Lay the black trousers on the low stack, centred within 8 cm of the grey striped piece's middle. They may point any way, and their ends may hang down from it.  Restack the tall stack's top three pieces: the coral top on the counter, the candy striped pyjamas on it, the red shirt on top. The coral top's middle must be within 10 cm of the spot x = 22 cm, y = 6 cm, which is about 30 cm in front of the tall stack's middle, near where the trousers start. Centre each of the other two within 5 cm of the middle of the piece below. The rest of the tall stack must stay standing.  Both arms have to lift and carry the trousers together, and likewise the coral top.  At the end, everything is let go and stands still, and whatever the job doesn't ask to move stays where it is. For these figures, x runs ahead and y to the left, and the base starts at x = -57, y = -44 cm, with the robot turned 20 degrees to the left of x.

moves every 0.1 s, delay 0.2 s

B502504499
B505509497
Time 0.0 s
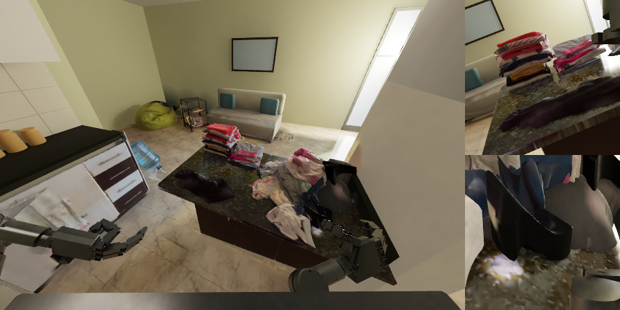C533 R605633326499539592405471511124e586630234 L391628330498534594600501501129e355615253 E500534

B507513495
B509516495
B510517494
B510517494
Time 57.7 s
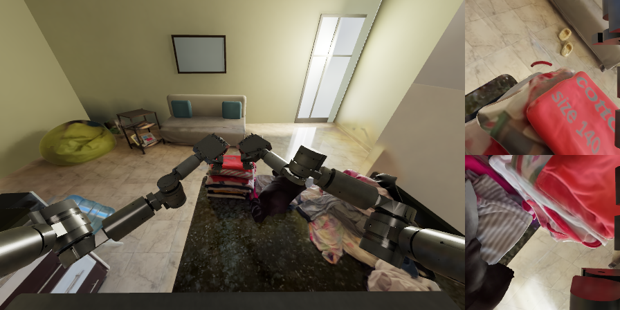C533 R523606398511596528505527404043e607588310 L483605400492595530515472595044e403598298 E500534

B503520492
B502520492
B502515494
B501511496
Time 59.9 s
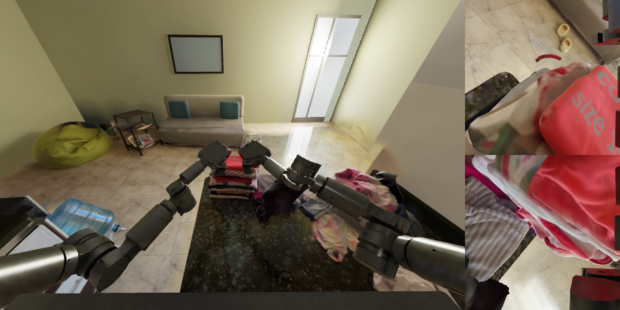C535 R523622400511595528504528404043e600600301 L483622402492595530519472594044e420611287 E500534

R502509504 L503508504
R500507501 L502506501
R499508500 L501507500
R500507500500500500492 L501507500499500500492
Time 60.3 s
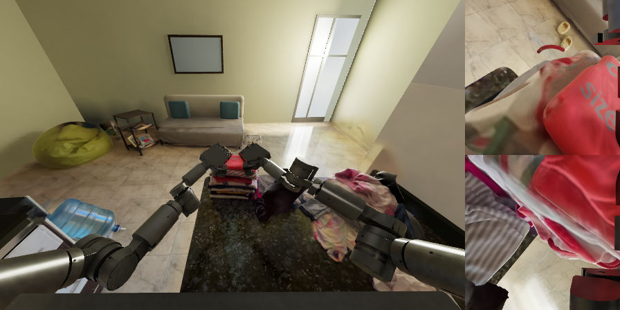C535 R524626402511595528504528404043e598602300 L484626404492595530519472594044e425609286 E500534

R500505500500500500493 L500505500499500500492
R500505500500500500495 L500504500500500500496
R500504500500500500493 L500505500500500499492
R500505500499500500492 L500505499500500499496
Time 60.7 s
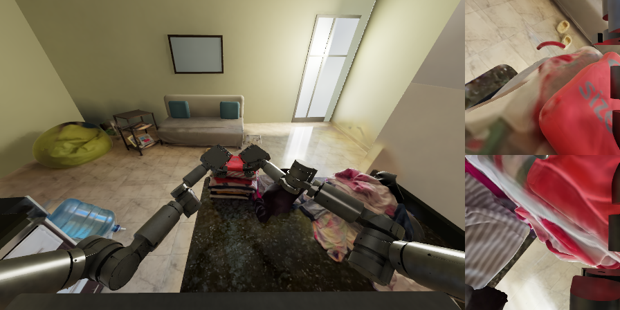C535 R524628402511595529504529404031e597604299 L485628404492595530519472594030e427609286 E500534

R500504500499500500493 L500504499500500500493
R501504500500500500493 L500505500499500500495
R500505500500500500492 L500504500500500500494
R500505500500500500495 L500504500500500500492
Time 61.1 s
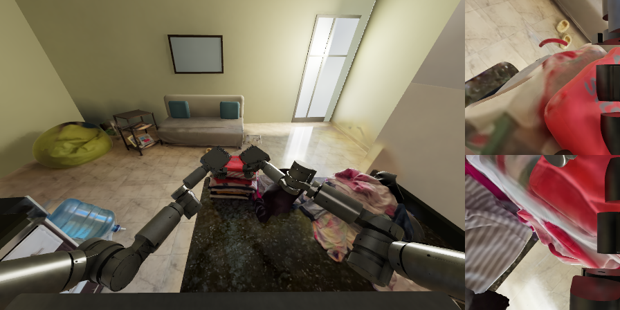C535 R524630402511595529504528404017e597604298 L484630404493595530519472594016e428609286 E500534

R500505500500500500493 L500505500500500500494
R500504500 L500504500
R500503500 L500503500
hold
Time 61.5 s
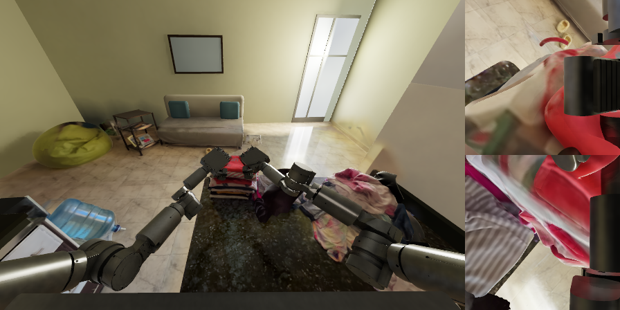C535 R524632402511595529504529404000e596606297 L484632404493595530519472594000e429609286 E500534

hold
hold
hold
R501493500 L500493500
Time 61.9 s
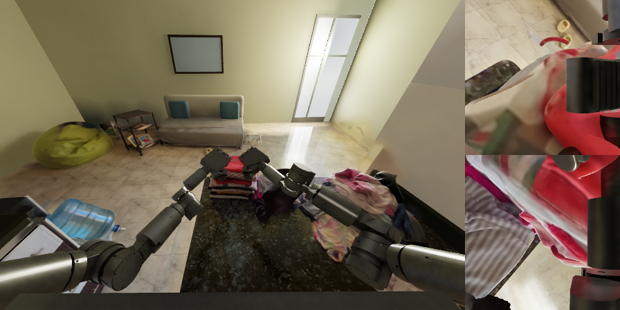C535 R523632402511595529504529404000e596606297 L484632404493595530519472594000e429609286 E500534

R501486500 L500486500
R501478501 L500478501
R500472502 L499472502
R500466505 L499466505
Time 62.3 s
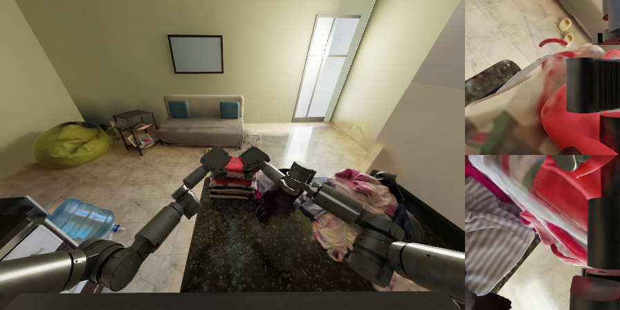C535 R524629402511595528504527404000e597603299 L484629404493596528518473595000e427609286 E500534

R501463506 L499463508
R501479504 L498478506
R500494501 L499493502
hold
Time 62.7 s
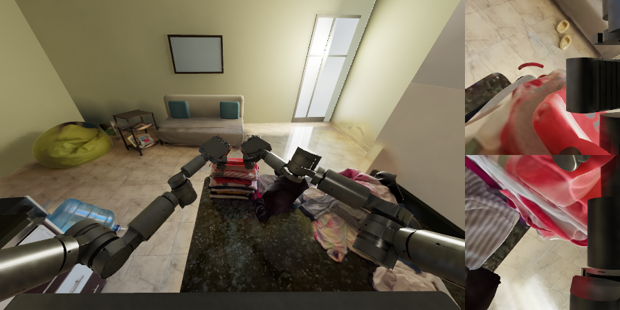C535 R524616404511595528504528404000e600594304 L485615406493596529519473594000e420606291 E500534

hold
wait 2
R500497495 L500497495
R500494490 L500494489
R500493488 L498494488
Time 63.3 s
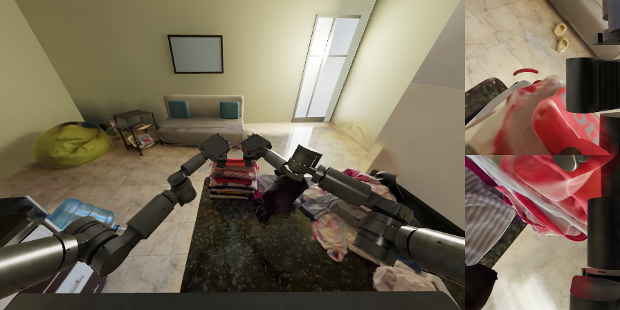C535 R524614404511595528504528404000e601593305 L485615406493595529519473594000e418605292 E500534

R499494489 L498494490
R499495489 L498493490
R500494489 L499493489
R500493488 L499493488
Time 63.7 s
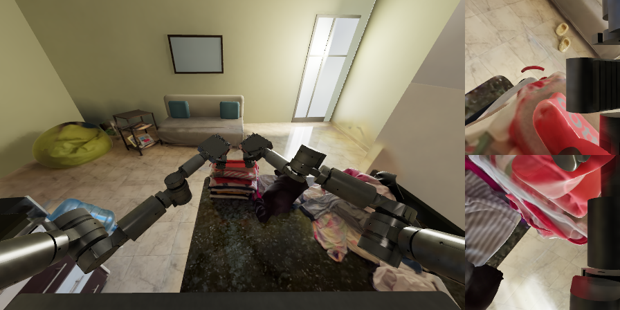C535 R523612399511595528504528404000e603593304 L484612401493595529518473594000e409605294 E500534

R500494488 L499493488
R500494488 L498493489
R500494488 L498493489
R499493488 L499493488
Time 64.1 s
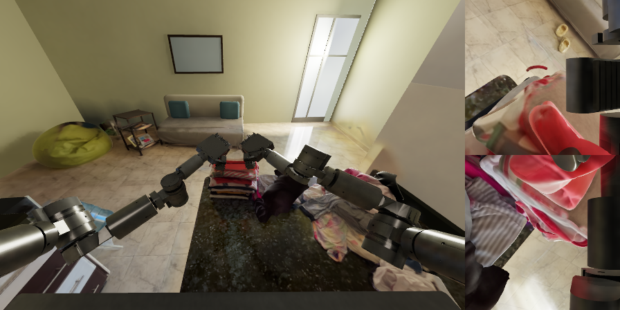C535 R523609394511595528504528404000e605594304 L484609396492595529519473594000e401601297 E500534

R499494490e500507497 L499494489
R500494489e500508496 L499494489500499500500
R500495488 L499494489
R499494488 L499494488
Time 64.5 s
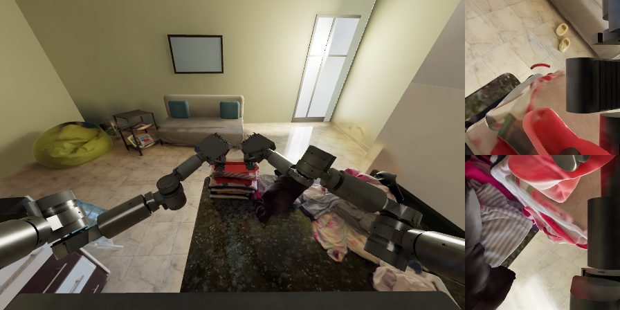C535 R523607390511595528504528404000e607595303 L484607391493595529519473594000e396598299 E500534

R499494488 L499494488
R500494488 L499494488
R500494487 L500493487
R499494487e498509496 L500494487
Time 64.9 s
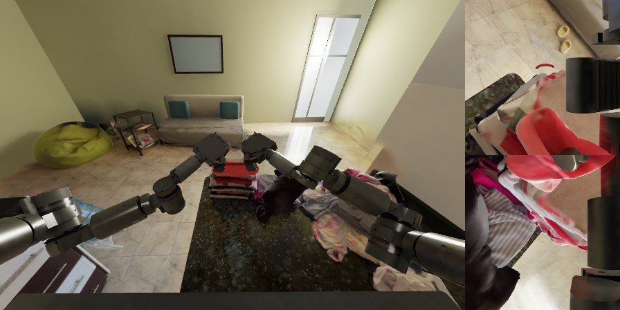C535 R522604384511595528504528404000e607596303 L483604386492595529518473594000e393596300 E500534

R500496492e496510496 L499496492e499503498
R499498490 L499498491e499505497
R499499487 L500500487
R500500487 L499500486
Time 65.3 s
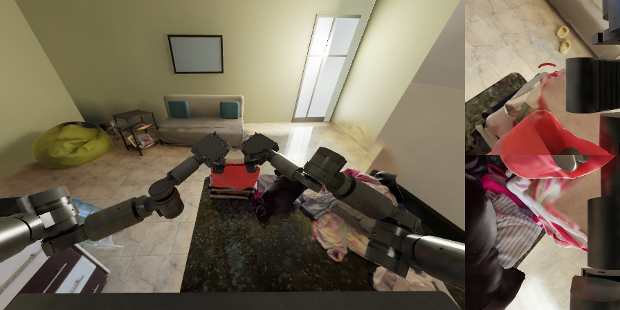C535 R523602379511595528504528404000e607599301 L483601381492595529518472594000e391596300 E500534

R500501487 L499500486
R500500487e496513493 L499500487500499500500
R500505490e496517490 L500505490
R500510491 L500510492
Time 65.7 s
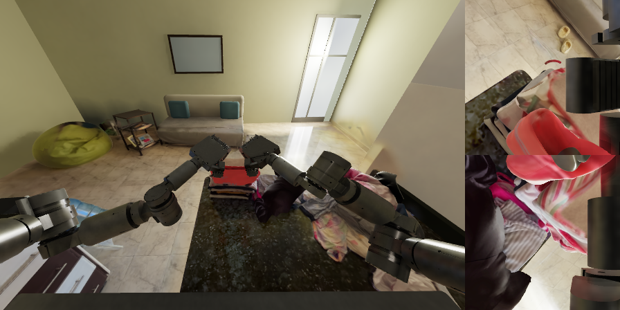C535 R522602374511595528504528404000e606601300 L483601375492595529518472594000e390597299 E500534

R500512492 L500511491
R500511492 L500511491
R500509493 L500509493
R500511496e497515488 L501511496
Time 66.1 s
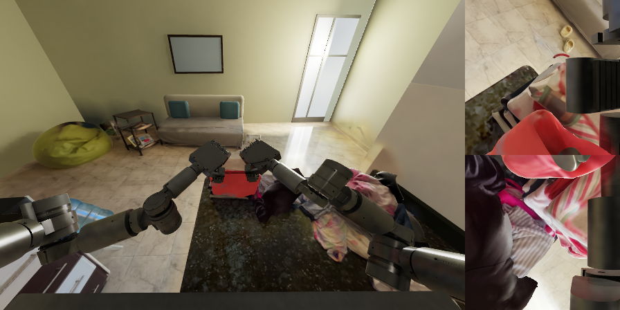C535 R522605370511595528504528404000e605607297 L483604372492595529517472595000e389600297 E500534

R501513498e497517487 L501513498
R500514498 L500514499
R500514499 L500514498
R501514499500499500500 L500514498
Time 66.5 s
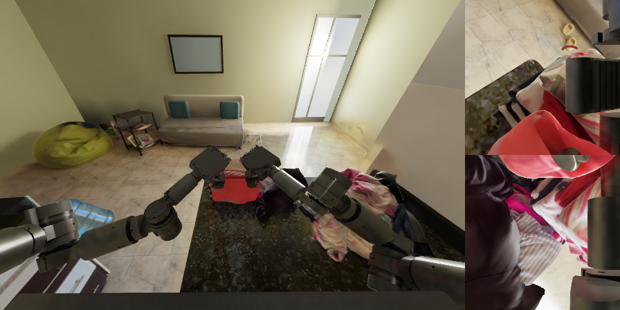C535 R522611368511596528504527404000e605613292 L483610369492595529517473595000e389604294 E500534

R501514499 L500514499
R501514498e497514487 L501514498
R500509499e495512488 L500509499500499500500e504510493
R499508499 L500508499
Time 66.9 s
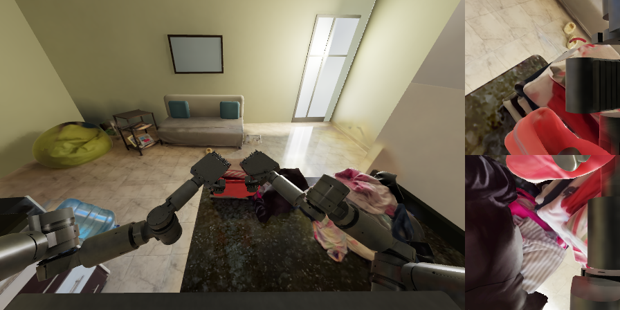C535 R523616367510595528505528404000e605616289 L483616369492595529517473595000e389608291 E500534

R500512499 L501512499
R501514499 L501514499
R501514500 L500514499
R501514500 L500514499
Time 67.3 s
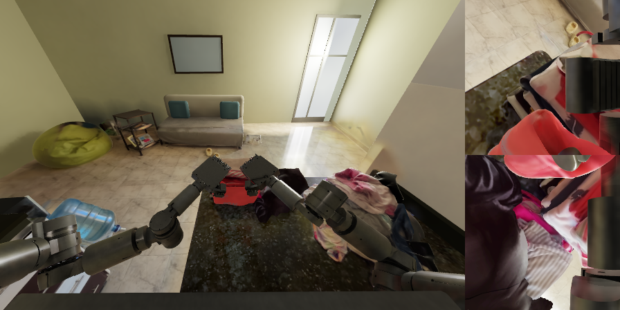C535 R523621367510595528505528404000e604620285 L483621368492595529516473595000e391612288 E500534

R500514499e497510487 L500514499
R500514499e496511487 L500514499
R500513499 L500513500
R500513499 L500513499
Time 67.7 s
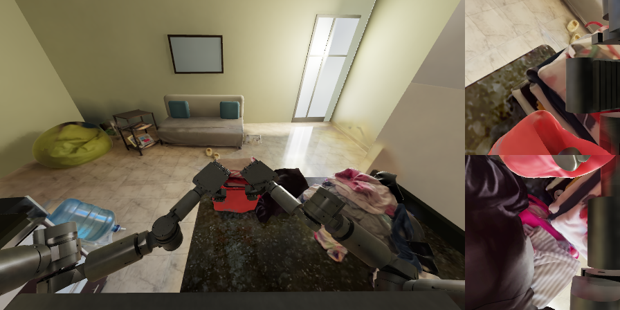C535 R523627367510596528505527404000e604624281 L484627368492595529516473595000e391615285 E500534

R500513498 L500513498
R501513498 L500514498
R501514498 L500514498
R501514498 L500513498e504508491
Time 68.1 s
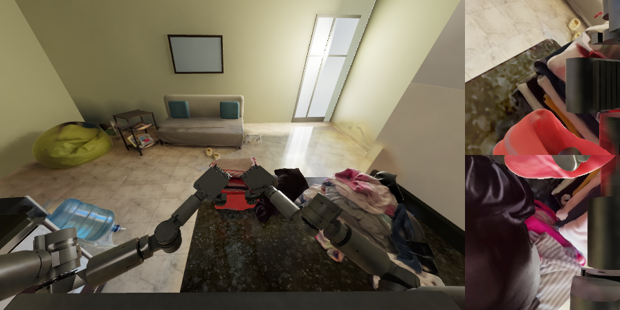C535 R523633366510596528505527404000e604626277 L484633367492595529516473595000e392618282 E500534

R500514498 L501513498e504507492
R500514499 L501514498
R501510499 L500510499
R501509495 L500509495
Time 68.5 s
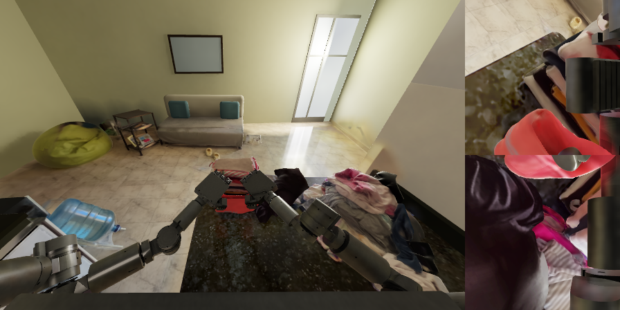C535 R523639365510595528505528404000e603629273 L484638367492596529516473595000e393620279 E500534

R500509491 L500509491
R499510490 L499509490
R499509490 L499510490
R500510490 L500510490
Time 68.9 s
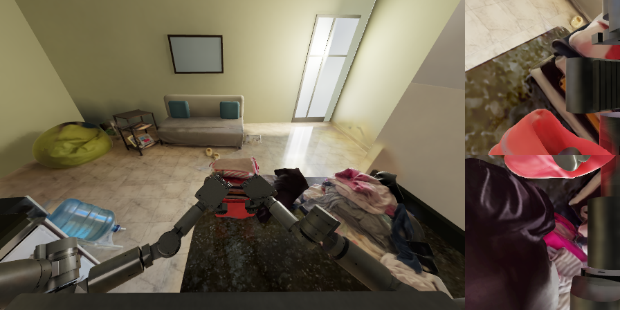C535 R523643363510596527505527404000e603631269 L484643364492595529516473595000e392621278 E500534

R500510490 L500510490
R500510490 L499510489
R500506494 L499505494
R500505493 L500505494
